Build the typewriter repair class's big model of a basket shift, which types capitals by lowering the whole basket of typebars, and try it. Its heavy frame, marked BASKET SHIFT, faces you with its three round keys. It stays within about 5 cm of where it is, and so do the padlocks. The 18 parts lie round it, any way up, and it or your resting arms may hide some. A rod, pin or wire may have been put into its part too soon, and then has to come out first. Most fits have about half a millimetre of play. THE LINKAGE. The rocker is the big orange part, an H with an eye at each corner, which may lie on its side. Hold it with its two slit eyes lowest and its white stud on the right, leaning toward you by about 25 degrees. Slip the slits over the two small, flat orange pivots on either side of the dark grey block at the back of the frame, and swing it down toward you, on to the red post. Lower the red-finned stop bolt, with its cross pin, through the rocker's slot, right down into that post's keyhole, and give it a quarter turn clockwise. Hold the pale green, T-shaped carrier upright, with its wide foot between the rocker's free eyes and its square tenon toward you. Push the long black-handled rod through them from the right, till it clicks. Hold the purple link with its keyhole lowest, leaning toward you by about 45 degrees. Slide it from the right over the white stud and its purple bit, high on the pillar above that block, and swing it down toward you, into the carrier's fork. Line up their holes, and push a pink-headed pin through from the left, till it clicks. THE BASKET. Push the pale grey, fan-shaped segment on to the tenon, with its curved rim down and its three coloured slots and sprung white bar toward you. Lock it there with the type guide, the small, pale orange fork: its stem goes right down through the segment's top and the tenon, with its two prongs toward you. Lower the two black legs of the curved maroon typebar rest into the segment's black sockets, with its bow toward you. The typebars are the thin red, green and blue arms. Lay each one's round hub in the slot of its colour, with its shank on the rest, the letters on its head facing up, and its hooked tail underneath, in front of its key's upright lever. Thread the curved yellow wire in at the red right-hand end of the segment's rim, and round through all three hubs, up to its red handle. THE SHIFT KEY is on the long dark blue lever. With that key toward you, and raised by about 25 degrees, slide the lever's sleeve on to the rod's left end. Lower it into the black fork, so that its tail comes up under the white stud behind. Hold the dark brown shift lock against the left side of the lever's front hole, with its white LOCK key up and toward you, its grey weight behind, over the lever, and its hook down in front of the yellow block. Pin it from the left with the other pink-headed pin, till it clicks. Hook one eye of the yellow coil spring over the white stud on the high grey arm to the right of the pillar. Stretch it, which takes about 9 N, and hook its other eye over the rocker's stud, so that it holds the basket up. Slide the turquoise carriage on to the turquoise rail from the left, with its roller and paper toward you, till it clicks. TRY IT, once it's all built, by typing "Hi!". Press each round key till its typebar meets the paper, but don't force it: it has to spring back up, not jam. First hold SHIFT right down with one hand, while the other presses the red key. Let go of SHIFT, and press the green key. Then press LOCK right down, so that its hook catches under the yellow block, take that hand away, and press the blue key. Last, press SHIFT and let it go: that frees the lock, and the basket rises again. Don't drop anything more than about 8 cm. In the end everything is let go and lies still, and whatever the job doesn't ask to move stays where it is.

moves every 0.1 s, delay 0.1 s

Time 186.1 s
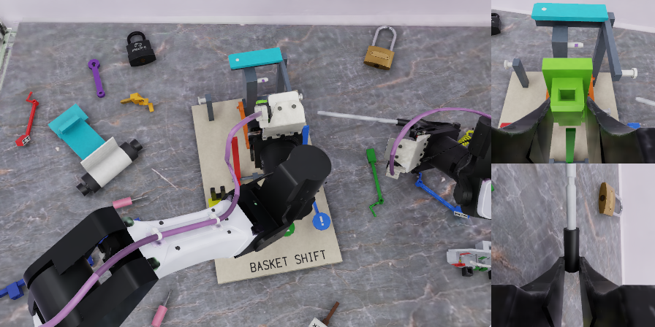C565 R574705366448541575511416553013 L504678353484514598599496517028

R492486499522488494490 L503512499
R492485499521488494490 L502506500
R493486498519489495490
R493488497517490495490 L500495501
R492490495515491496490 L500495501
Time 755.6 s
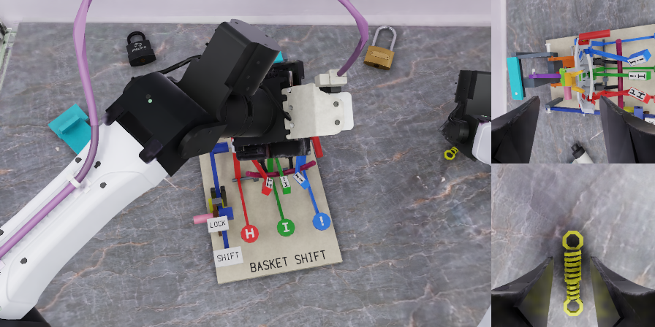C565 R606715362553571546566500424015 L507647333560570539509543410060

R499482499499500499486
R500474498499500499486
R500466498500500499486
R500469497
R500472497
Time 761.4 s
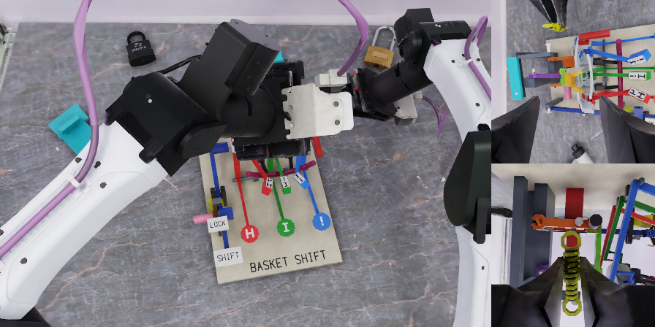C565 R530692363434575499509506401016 L507647333560570539509543410060

R482492492492502509490
R483491491493502509490
R484488492494502508490
R487489492494502508490
R488486492494502508490
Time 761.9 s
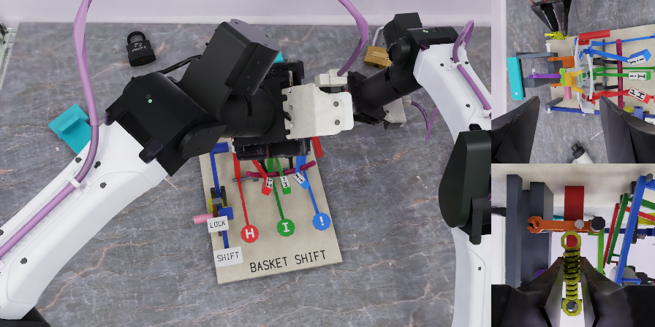C565 R526694363433574498508504400016 L507647333560570539509543410060

R488484492494502508490
R490484491494502508490
R491484491494501508490
R493483491494501508490
R493482492495501508490
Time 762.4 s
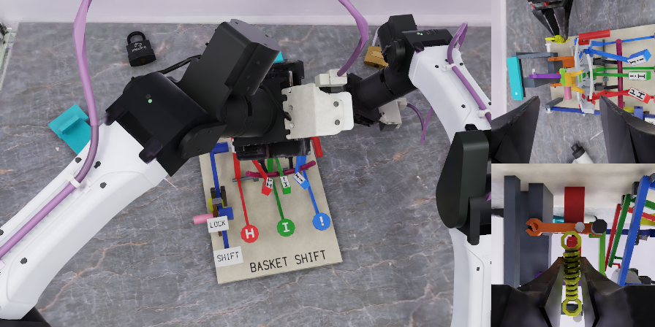C565 R524694363433574498508504400016 L507647333560570539509543410060

R493482492495501507490
R494483492495501507490
R494484492495501507490
R495485493496501506490
R497488494497500504490
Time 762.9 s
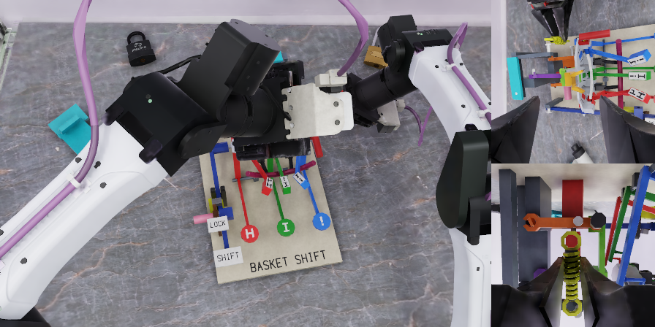C565 R523692362429571496507501400016 L507647333560570539509543410060

R499491496
R500494497
R500497500
R500498501
hold
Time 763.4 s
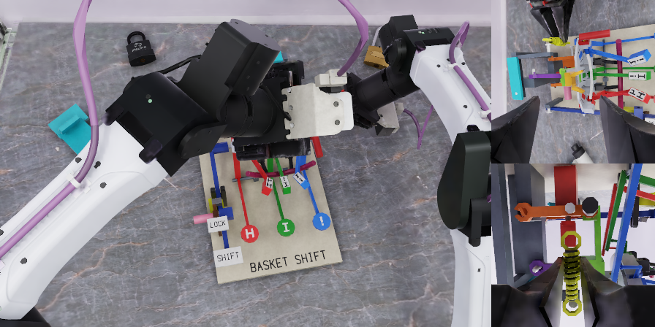C565 R523690360428569494507499400016 L507647333560570539509543410060

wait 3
R499500501
R498500501
R497500501
R498500501
R498500501
R499500502
R499500502
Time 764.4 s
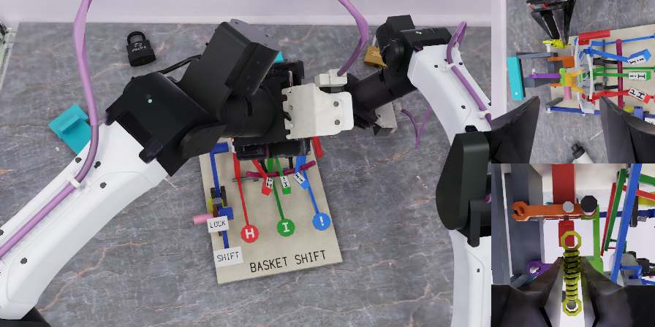C565 R521690360428569494508499400016 L507647333560570539509543410060

R499501502
R499501502
R498501502
R497501502
R496502502
R496502501
R495502500
R495502500
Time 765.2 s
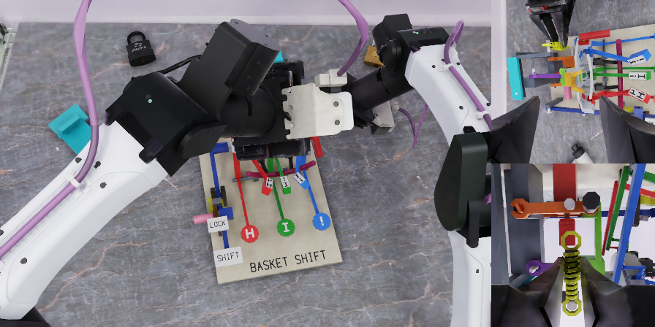C565 R520689360428569494508500400016 L507647333560570539509543410060

R497502500
R499503500
R501504501
R501504501
R501504501
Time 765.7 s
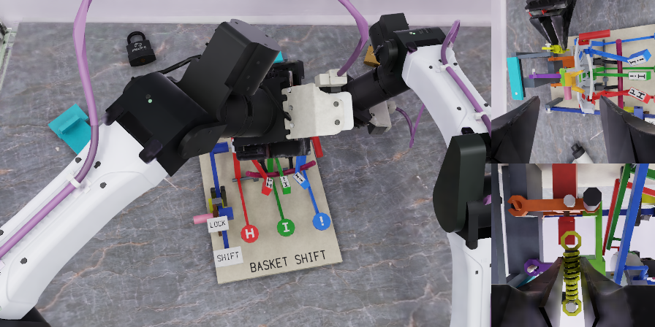C565 R519689360428569495508500400016 L507647333560570539509543410060

R501504501
R501504500
R501502500
hold
hold
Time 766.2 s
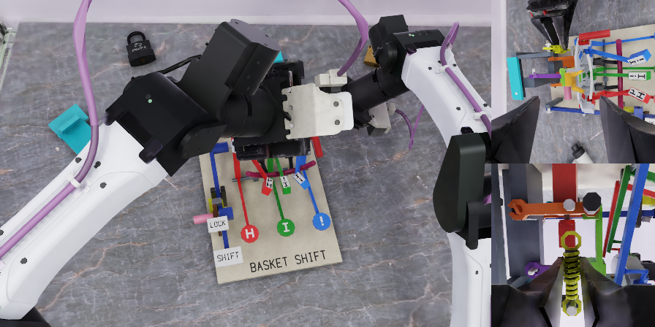C565 R519690360428569495507500400016 L507647333560570539509543410060

hold
R502500501501500497490
R503501501501500495490
R504501501502500493490
R504499501502500492490
R504498501502500491490
R504499501501500490490
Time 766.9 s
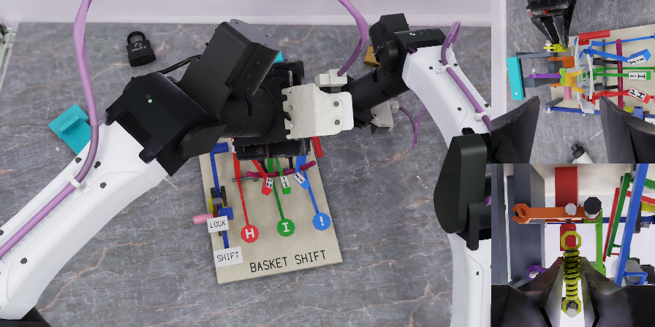C565 R520691360432573496507501400016 L507647333560570539509543410060

R504499501501500490490
R505499500501500490490
R505500500500500490490
R505500500500500490490
R506503499500500491490
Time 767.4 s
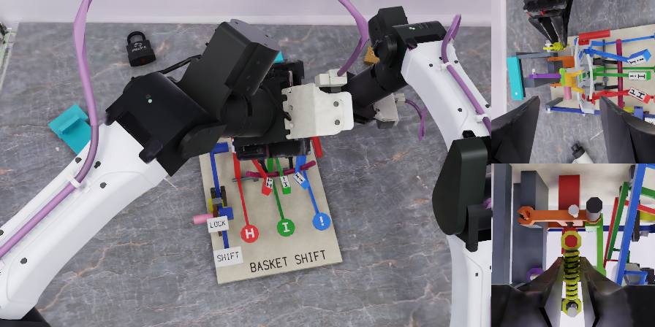C565 R521690361440580498507503400016 L507647333560570539509543410060

R505507498498500492490
R506510497497500493490
R507512498497500493490
R509514499497500493490
R511517499496501492490
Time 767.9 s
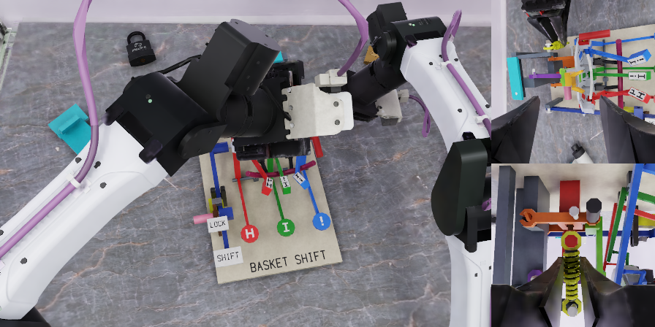C565 R522690361443582498507503400016 L507647333560570539509543410060

R512519499496501492490
R513521498495501491490
R514524498495501491490
R515527498494501489490
R516529497493501489490
R517532497493501488490
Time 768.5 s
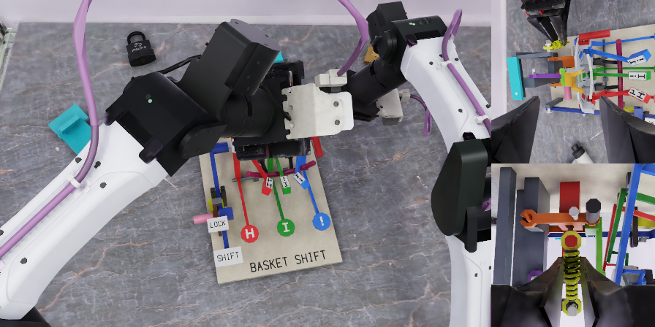C565 R523690361445583499507503400016 L507647333560570539509543410060

R517535496493501488490
R517538496492501488490
R517541495492501488490
R518544495492501488490
R518547494491501488490
R519550494491501488490
R519553493491501488490
R519555493490501488490
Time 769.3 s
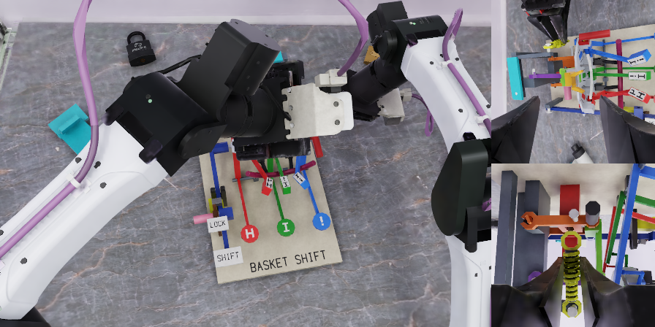C565 R523691361445584499507503400016 L507647333560570539509543410060

R520555492490500488490
R520554492490500488490
R520557491490500488490
R521560491489500488490
R521561491489500488490
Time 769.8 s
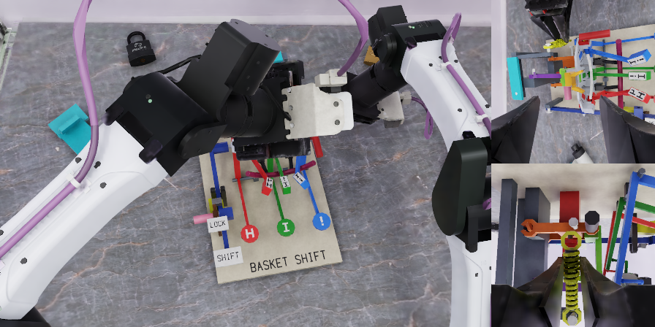C565 R523693361445584498507502400016 L507647333560570539509543410060

R521561490489500488490
R521561490489500487490
R521562490489500487490
R521561489489500487490
R522563489488500488490
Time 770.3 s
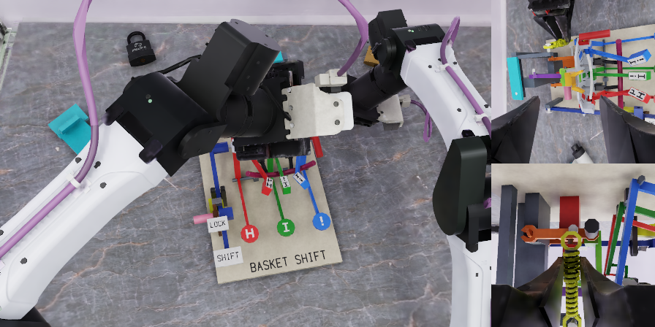C565 R524695361445583498506502400016 L507647333560570539509543410060

R522564489488500488490
R521562489488500488490
R521562488488500487490
R522562488488500487490
R522561489488500486490
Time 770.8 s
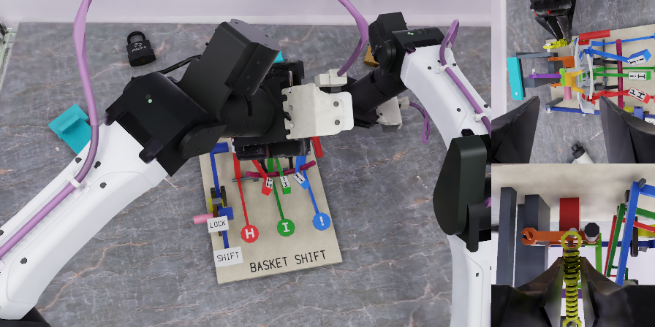C565 R523696361443582498506502400016 L507647333560570539509543410060

R522560489488500486490
R522560488488500486490
R522560488488500486490
R522560488488500486490
R522560489488500486490
R522560489488500486490
R522560488488500486490
R522560489488500486490
R522562488488500486490
R522563488488500487490
R521565487488500487490
R521566487487500487490
R521566487487500487490
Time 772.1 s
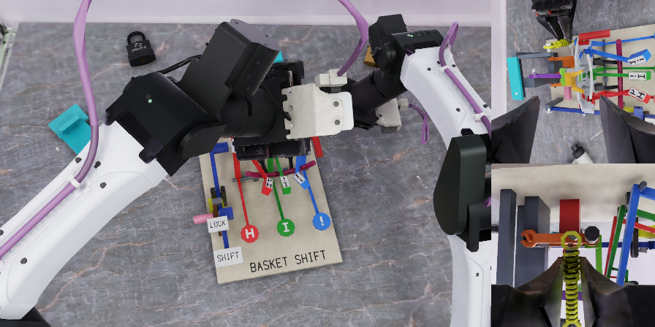C565 R523697361443582499506502400016 L507647333560570539509543410060

R521566486487500487490
R520568486487500487490
R521568486487499487490
R521568486486499487490
R521567485486499487490
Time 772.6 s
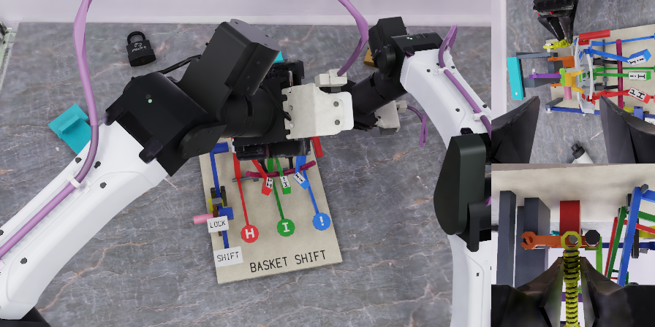C565 R523697361441581499506503400016 L507647333560570539509543410060

R521567485487499486490
R521566486487500486490
R522565486487500485490
R522565486487500485490
R522565486487500485490
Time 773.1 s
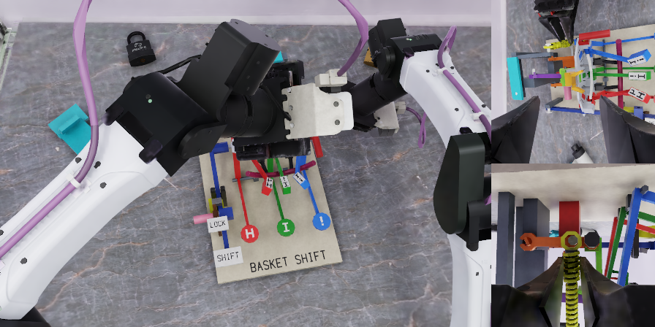C565 R523698361440580498506502400016 L507647333560570539509543410060

R522565486487500485490
R522565486487500485490
R522565486487500485490
R522565486487500485490
R522565486487500485490
R522565486487500485490
R520565485487500487490
R518566485487500488490
R515566484486499489490
R513566483486499489490
R512566482486499490490
R514567483486499489490
R517568483486499487490
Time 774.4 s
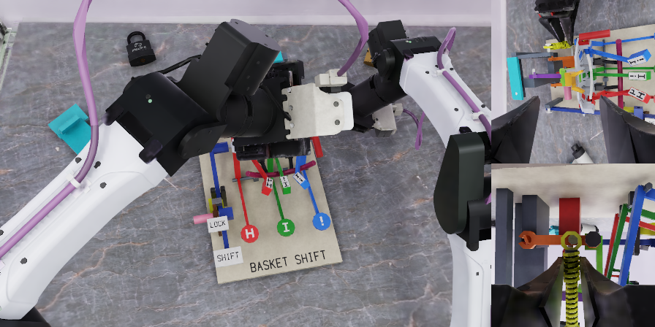C565 R522698361437577498506503400016 L507647333560570539509543410060

R516567483485499488490
R517568483485499487490
R517568483485499487490
R518567484486499486490
R516567483486499487490
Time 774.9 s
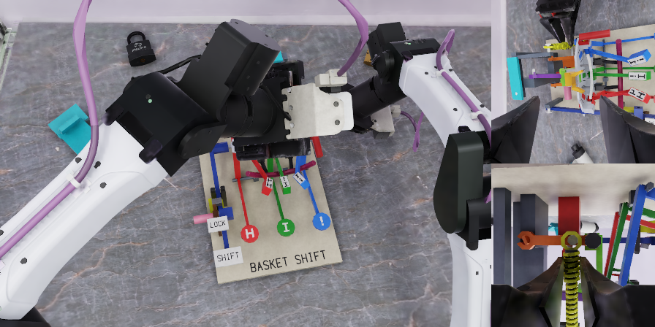C565 R521698361435576498506502400016 L507647333560570539509543410060

R515567483486499488490
R514567483486499489490
R512567483485499490490
R511567483485499490490
R511567483485499490490
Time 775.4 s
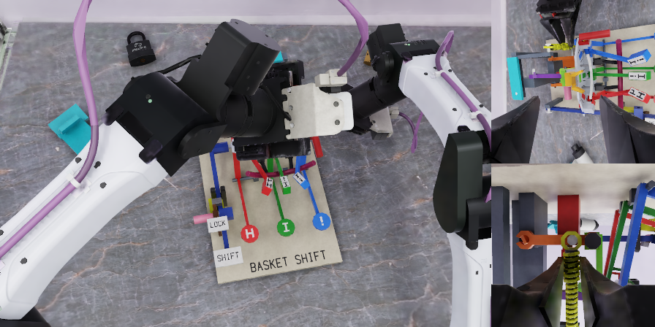C565 R521698360433574497506501400016 L507647333560570539509543410060

R510568483486499490490
R511568483486499489490
R512568483487499488490
R512568483486499488490
R512568483486499488490
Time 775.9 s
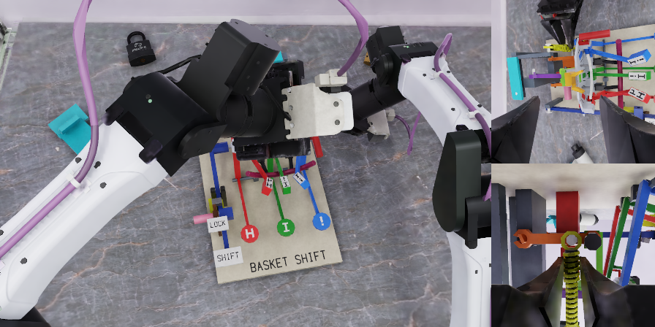C565 R520698360430572496506501400016 L507647333560570539509543410060

R512567483486499487490
R513568483486499487490
R513568483486499486490
R513568483486499486490
R513569483486499486490
R514569483486499486490
R513569483486499486490
R513569483486499486490
R514569483486499486490
R514569483486499486490
R514569483486499486490
R514569483486499486490
R514569483486499486490
R514568483486499486490
R500500500500500500490
hold
